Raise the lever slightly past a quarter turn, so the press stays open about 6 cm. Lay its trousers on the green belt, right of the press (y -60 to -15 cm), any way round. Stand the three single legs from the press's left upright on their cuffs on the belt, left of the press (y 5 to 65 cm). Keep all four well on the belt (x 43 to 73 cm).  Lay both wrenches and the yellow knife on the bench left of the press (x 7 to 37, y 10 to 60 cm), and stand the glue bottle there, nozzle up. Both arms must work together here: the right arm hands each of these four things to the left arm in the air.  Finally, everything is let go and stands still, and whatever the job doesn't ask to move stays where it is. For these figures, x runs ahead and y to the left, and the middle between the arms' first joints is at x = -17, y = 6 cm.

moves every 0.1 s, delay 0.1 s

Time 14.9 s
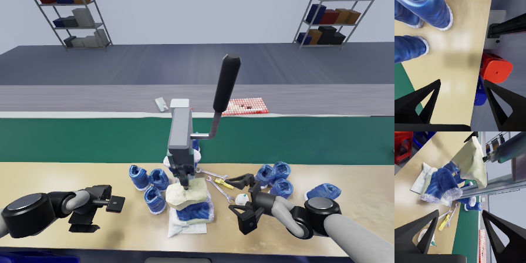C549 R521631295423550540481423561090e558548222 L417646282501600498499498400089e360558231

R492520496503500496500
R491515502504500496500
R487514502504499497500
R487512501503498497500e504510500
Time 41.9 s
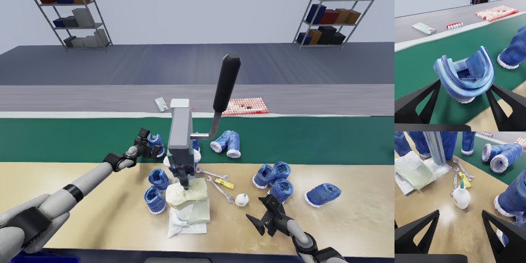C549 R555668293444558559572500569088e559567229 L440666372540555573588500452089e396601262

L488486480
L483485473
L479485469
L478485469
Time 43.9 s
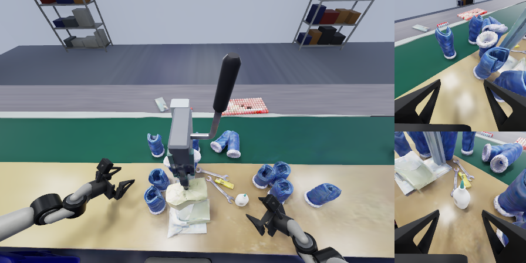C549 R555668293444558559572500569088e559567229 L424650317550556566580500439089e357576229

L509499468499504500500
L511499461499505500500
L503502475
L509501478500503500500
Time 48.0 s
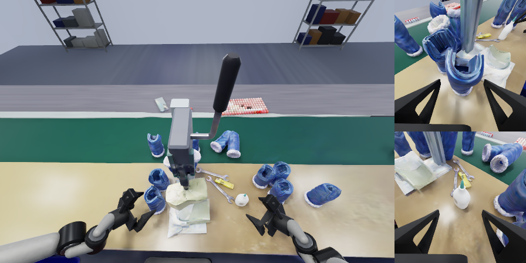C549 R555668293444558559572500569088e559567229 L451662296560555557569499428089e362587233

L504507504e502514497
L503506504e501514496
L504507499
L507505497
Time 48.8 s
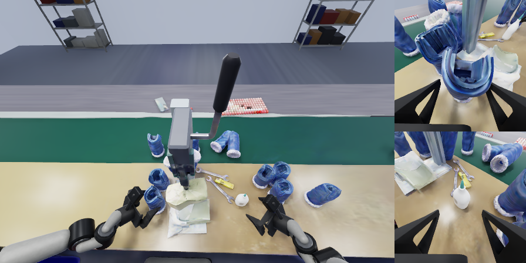C549 R555668293444558559572500569089e559567229 L453665299560556558570499429089e364593233

L501502499e499506494
L502502496
L501501495
L501501497
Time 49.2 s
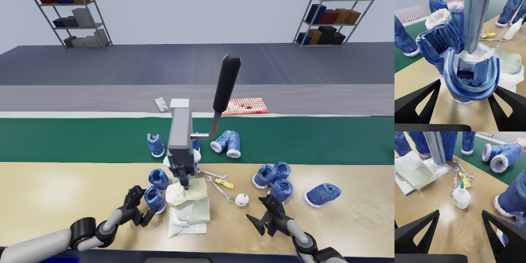C549 R555668293444558559572500569089e559567229 L453666300559556558570499429089e364595233

hold
hold
hold
hold
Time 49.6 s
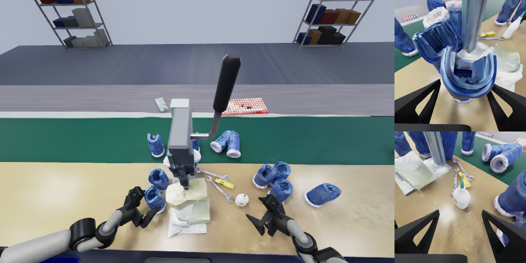C549 R555668293444558559572500569089e559567229 L453666299560556558570499428089e364595232

hold
hold
L500500500500501500460
L500500500500501500460
L499500501500500500460
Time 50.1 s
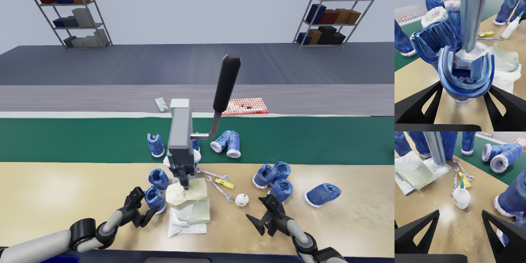C549 R555668293444558559572500569089e559567229 L454666299560556557569499428065e364595232

L498500501501500500460
L498500501501500500460
L499500501500500500460
hold
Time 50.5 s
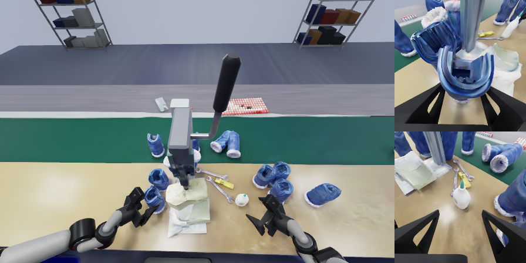C549 R555668293444558559572500569089e559567229 L454666299560556557569500428065e364594232

hold
L495495498
L489491495
L478484492
L472477492
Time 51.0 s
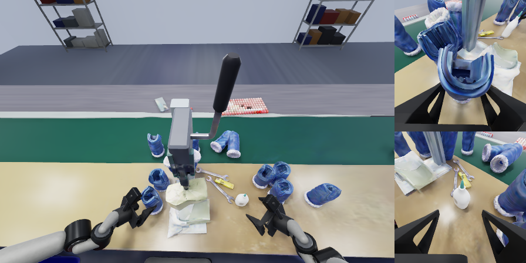C549 R555668293444558559572500569089e559567229 L449663297560556557569500427065e362590231

L470481507500497501490
L472487521500495501490
L478489526500495499490
L479493530500494500490
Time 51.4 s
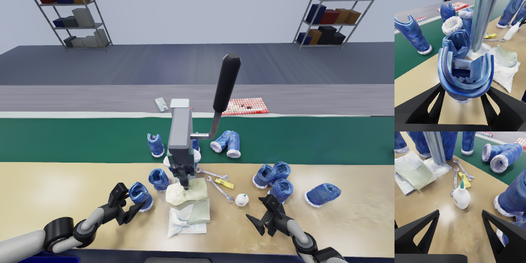C549 R555668293444558559572500569089e559567229 L438657304557556560573499431065e359582229

L481498533500494500490
L485498535500494500490
L494498521500497499490
L494498521500497499490
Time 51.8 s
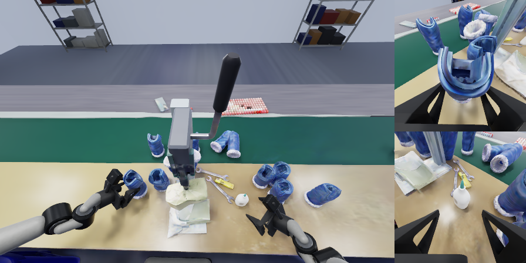C549 R555668293444558559572500569089e559567229 L432656315553556564577501436065e359583231

L490499528500496499490
L486498536500494500490e505514508
L494497523500497500490e503511505
L496500520499497498490
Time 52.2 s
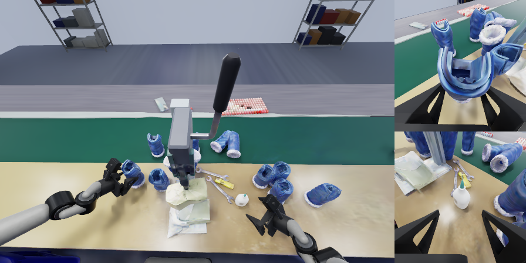C549 R555668293444558559572500569089e559567229 L427654327549555568581502441065e361586234

L493507522497496498490
L487504533499494499490
L495498523500496499490
L497498523500496499490
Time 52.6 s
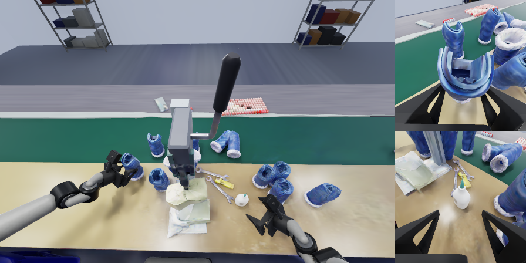C549 R555668293444558559572500569089e559567229 L423657336544556570584500446065e364590238

L494500529500496499490
L490500537500494499490
L496497524500497500490
L499498524500497499490
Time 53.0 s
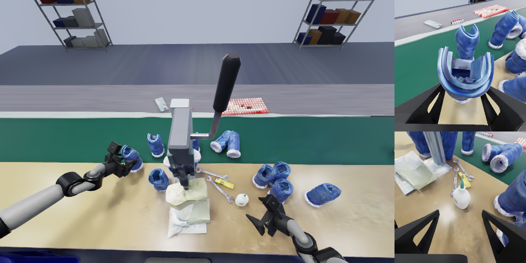C549 R555668293444558559572500569089e559567229 L419657346540556572588500452065e368593242

L495501530500496499490
L491501537501495500490
L498498524
L501498524500497499490
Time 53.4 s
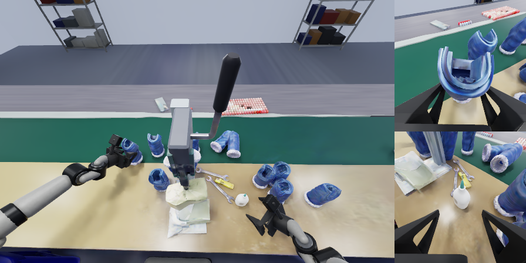C549 R555668293444558559572500569089e559567229 L416658357536556575590500457065e373596247

L496501529500496500490
L494499533501495500490
L499497524
L503504515500499499490
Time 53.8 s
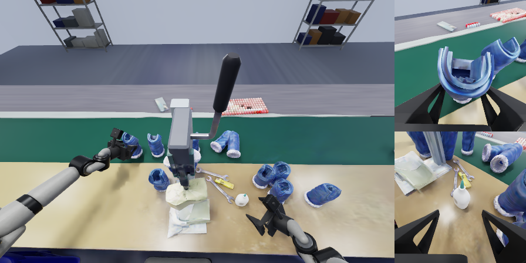C549 R555668293444558559572500569089e559567229 L414659367532556577592500462065e380599253

L502511510
L501514507
L504509506
L504507505501499500490
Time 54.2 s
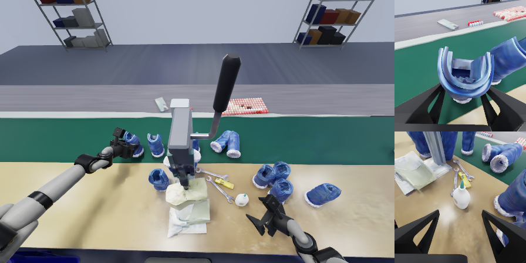C549 R555668293444558559572500569089e559567229 L413664370531557576593500462065e384600256

L503506505
L502504504
L502503504
L502503504
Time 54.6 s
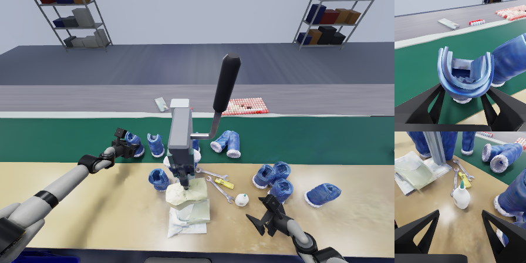C549 R555668293444558559572500569089e559567229 L413666372530556577593500463065e387601257

L503504503
L503503503
L503501503
L502501501
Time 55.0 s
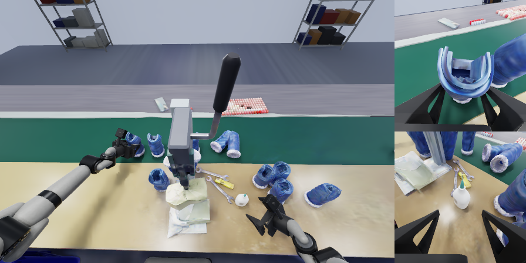C549 R555668293444558559572500569089e559567229 L413667373530556577593500463065e388602258

L502501500
hold
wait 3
L501500500500500500526
L501500500500500500526
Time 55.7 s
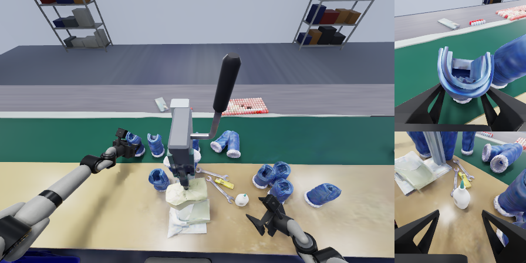C549 R555668293444558559572500569089e559567229 L413667373530556577593500463065e389602258

L500500500500500500524
L500500500500500500506
hold
hold
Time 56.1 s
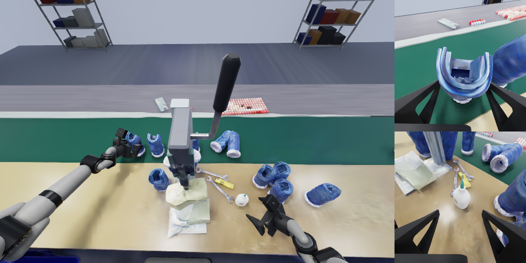C549 R555668293444558559572500569089e559567229 L413667373531556577593500463089e387601257

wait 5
L498496495
L496492489
L490486480
L484485473
L481485469
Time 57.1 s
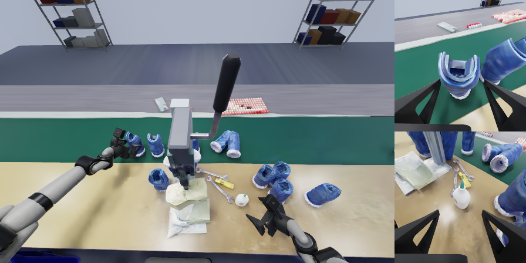C549 R555668293444558559572500569089e559567229 L413661367532554578592500462089e380599252

L481484468
L489485466498500500500
L495487464498502500500
L497494477
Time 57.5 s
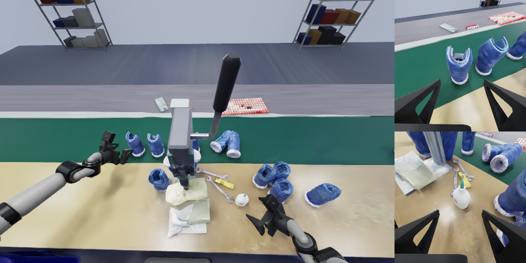C549 R555668293444558559572500569089e559567229 L409654353534555576591500460089e368593243

L504498478499502501500
L513497473500505500500
L519496467500507499500
L515497468499506500500
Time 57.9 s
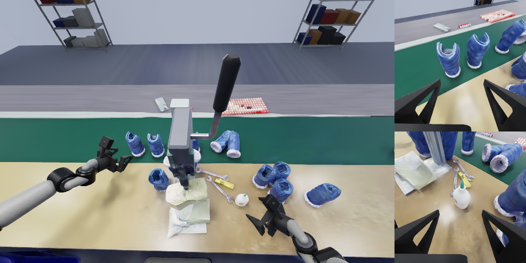C549 R555668293444558559572500569089e559567229 L414652345539555574588500453089e364588239

L516496469499506500500
L519495469500506500500
L519497469500506500500
L520499469499507500500
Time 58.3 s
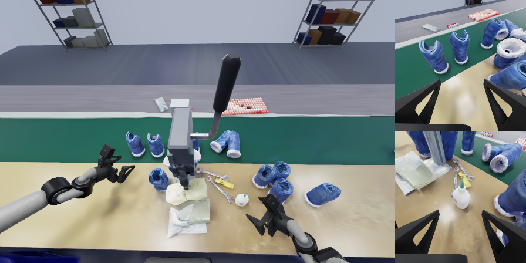C549 R555668293444558559572500569089e559567229 L423650331547556568583499444089e360584234

L520499471500507501500
L523499473500507501500
L525500473500507500500
L523501475500506500500e498504493
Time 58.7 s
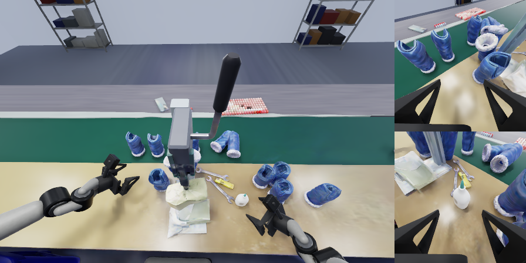C549 R555668293444558559572500569089e559567229 L432650321554556564577499436089e359582232

L513501484500504501500e498504494
L510503486499503501500
L510502487500503501500
L512500487500503500500
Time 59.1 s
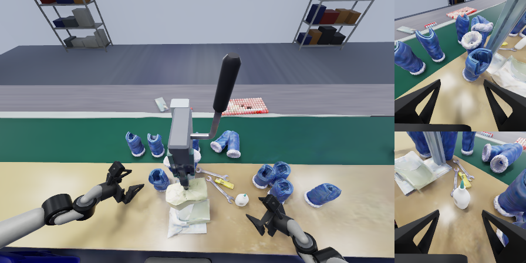C549 R555668293444558559572500569089e559567229 L438650315557555561573500431089e359584231

L510502488499502500500
L507501491
L506501493500501501500
L505501493
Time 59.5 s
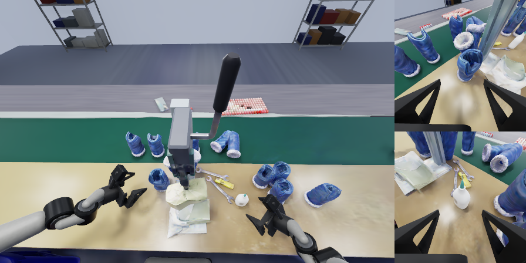C549 R555668293444558559572500569089e559567229 L441650312559556559571500429089e359584230

L504501494500501500500
L504501494
L504501495500501500500
L505500494
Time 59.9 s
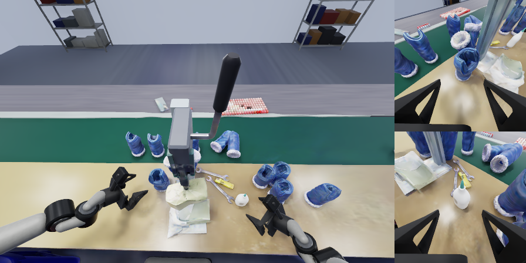C549 R555668293444558559572500569089e559567229 L442651310559556558570500428089e359584230

L504499496500501500500
L502500497
hold
hold
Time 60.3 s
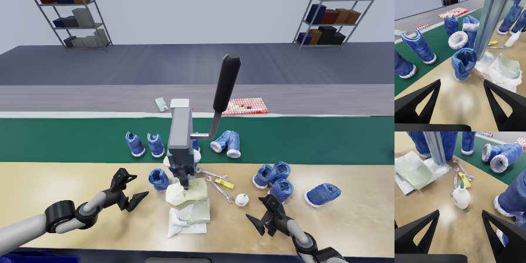C549 R555668293444558559572500569089e559567229 L443650309560555558569500428089e359584230

hold
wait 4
L504506503
L510512506
L518520512
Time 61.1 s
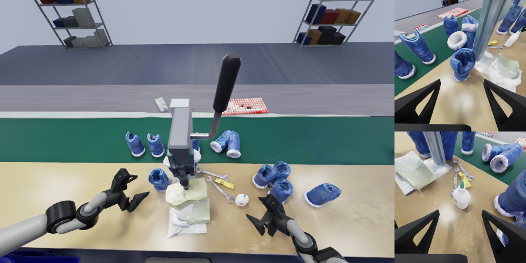C549 R555668293444558559572500569089e559567229 L446653310560555557569500427089e361589232

L520523515
L519519513
L516512514
L512510515
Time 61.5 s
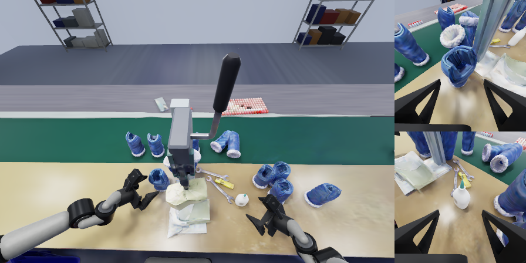C549 R555668293444558559572500569089e559567229 L452660314560556557569500427089e365597235

L511509513
L510508510
L508507507e509516500
L506505506e507515499
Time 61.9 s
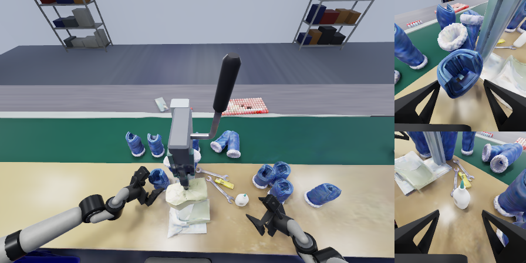C549 R555668293444558559572500569089e559567229 L455663319560555558569501428089e369602237

L506506503
L507505502
L504505504
L503505504
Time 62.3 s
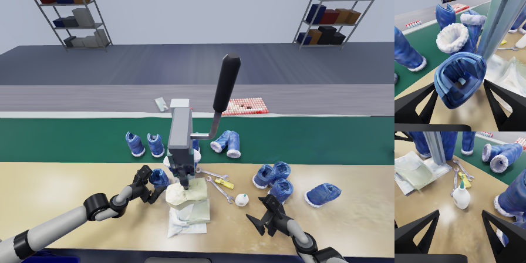C549 R555668293444558559572500569089e559567229 L457664320560555558570501428089e371605237

L504504503
L504503502
L502502501e503507498
L501502501e502507497
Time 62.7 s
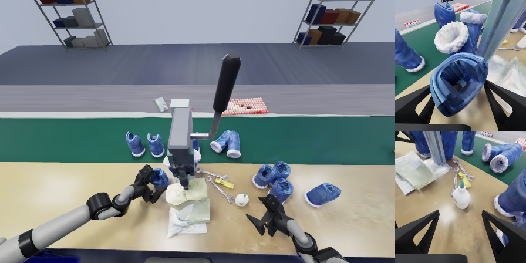C549 R555668293444558559572500569089e559567229 L458665321560556558570501428089e372607237

L501502500
L504499500
L503499500
hold
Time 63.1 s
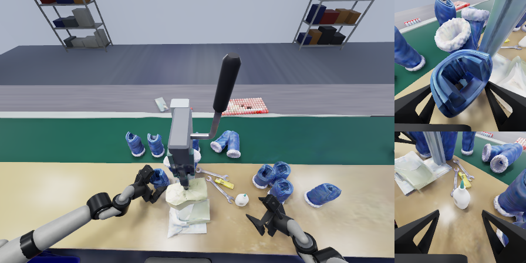C549 R555668293444558559572500569089e559567229 L458666321560556558569500428089e373608237

hold
hold
hold
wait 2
L500500500500500500460
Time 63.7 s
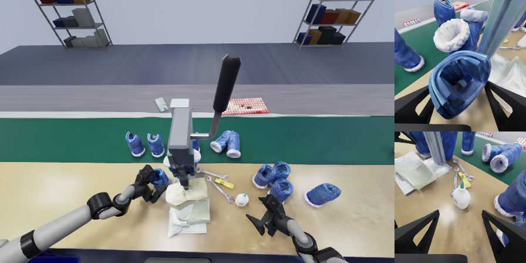C549 R555668293444558559572500569089e559567229 L458666321560556557569500428083e373608237

L500500500500500500460
L500500500500500500460
L500500500500500500460
L500500500500500500460
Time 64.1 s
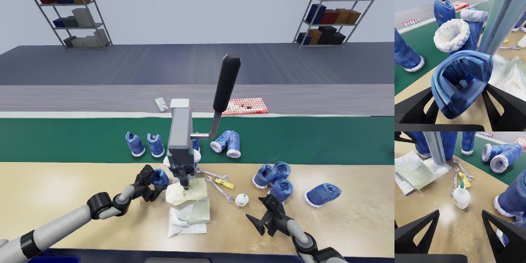C549 R555668293444558559572500569089e559567229 L458666321560556557569500428073e373608237

L500500500500500500460
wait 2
L499492499
L498485498
L487477501500498500490
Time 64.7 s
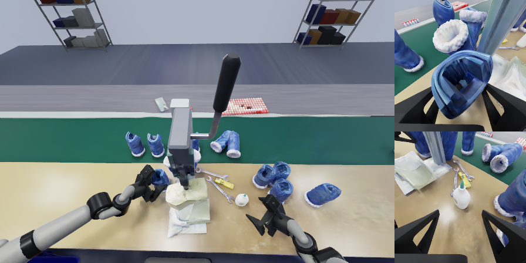C549 R555668293444558559572500569089e559567229 L459664319561556556568499427073e371606237

L474473506500495501490
L463481511501493501490
L461492511501493501490e486490489
L460499510500493500490e489493488
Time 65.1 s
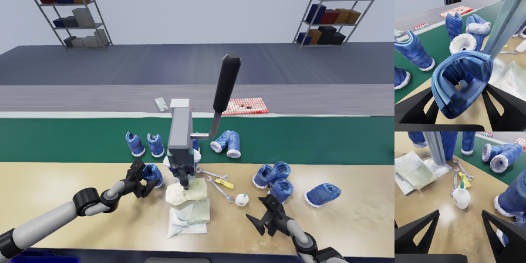C549 R555668293444558559572500569089e559567229 L447656324556555562574502432073e367601235

L476503503498496499490
L477502503498496499490
L471499507499494499490
L461498511500493500490
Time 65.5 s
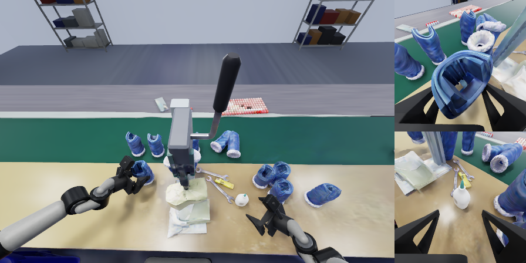C549 R555668293444558559572500569089e559567229 L437656327552556564578500437073e364599232

L472501507500495500490
L473502506500495500490
L470501507499494499490
L461500511500492500490
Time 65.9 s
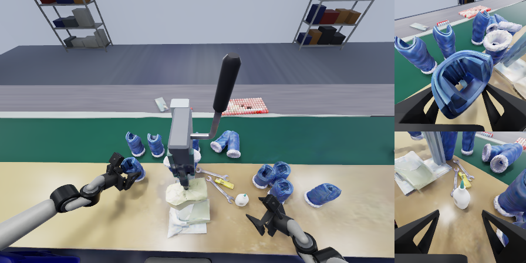C549 R555668293444558559572500569089e559567229 L426656330548556568582500443073e361595231

L471500508500494500490
L475500510500495499490
L471501513499494499490
L463500518500492500490
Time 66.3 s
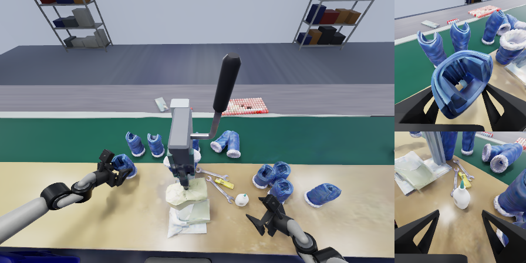C549 R555668293444558559572500569089e559567229 L414656335542556571586500449073e360594230

L477499512500495499490e500503499
L480499516500495499490e503508502
L478502521500494499490
L474505525500492499490
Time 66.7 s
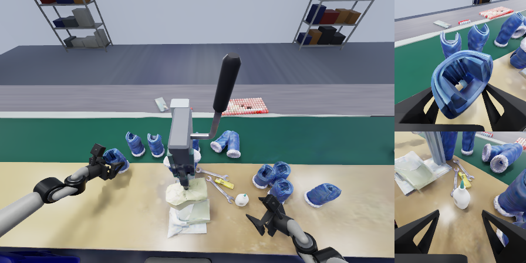C549 R555668293444558559572500569089e559567229 L404656342536556574590500456073e361595231

L483502517500495499490
L487496523501496500490
L484499529501495500490
L479500535501493500490
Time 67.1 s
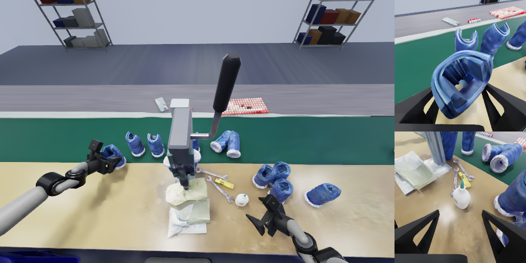C549 R555668293444558559572500569089e559567229 L396658351530557577593499463073e364599235

L489499523501495500490
L492498524501496500490
L487500529500495500490
L483500533501494500490
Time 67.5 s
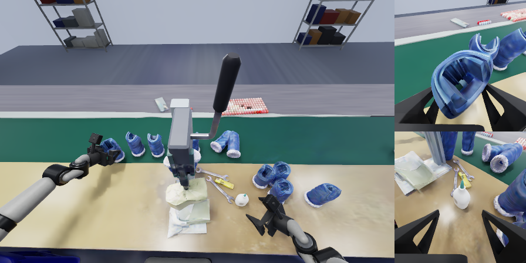C549 R555668293444558559572500569089e559567229 L390660361524557578596500470073e370602242

L491496526502496499490
L499503517501498499490
L498510511
L497511508501498500490
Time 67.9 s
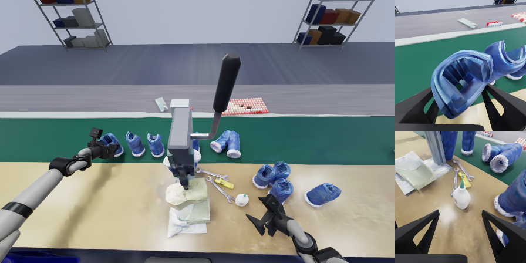C549 R555668293444558559572500569089e559567229 L388662368521557579597500474073e377603248

L498508507
L499504507
L498503507
L499501506
